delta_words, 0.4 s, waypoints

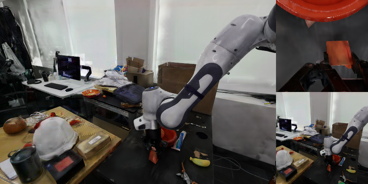R 88 512 452, 9 99 -7, 81 -12 -58, 41. Camera 564, 0 36 93, 100 -1 0

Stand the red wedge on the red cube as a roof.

R right 34 up 141 away 94 tipnear 1 cw 21 tipright 1 close 40
